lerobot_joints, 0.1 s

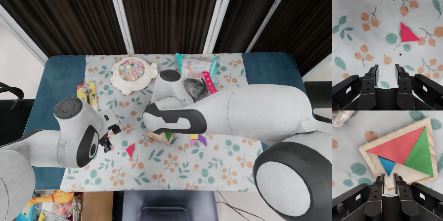R joints -13 40 37 -115 -14 141 32, 514 20 34, -18 19 -97, -73 -68 0, 17. L joints -19 2 15 -151 -1 153 11, 426 220 98, 0 0 -100, -86 -51 0, 30. Camera 226 -21 840, 41 -1 -91, -2 -100 0
{"right_j1.pos": -12.6, "right_j2.pos": 39.6, "right_j3.pos": 36.7, "right_j4.pos": -114.9, "right_j5.pos": -13.7, "right_j6.pos": 140.9, "right_j7.pos": 31.9, "right_grip.pos": 20, "left_j1.pos": -19.2, "left_j2.pos": 2.2, "left_j3.pos": 14.8, "left_j4.pos": -151.3, "left_j5.pos": -1.0, "left_j6.pos": 153.1, "left_j7.pos": 11.2, "left_grip.pos": 36}

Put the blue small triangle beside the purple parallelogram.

{"right_j1.pos": -12.1, "right_j2.pos": 40.7, "right_j3.pos": 36.1, "right_j4.pos": -114.3, "right_j5.pos": -14.3, "right_j6.pos": 141.2, "right_j7.pos": 32.0, "right_grip.pos": 20, "left_j1.pos": -19.2, "left_j2.pos": 2.2, "left_j3.pos": 14.8, "left_j4.pos": -151.3, "left_j5.pos": -1.0, "left_j6.pos": 153.1, "left_j7.pos": 11.2, "left_grip.pos": 36}
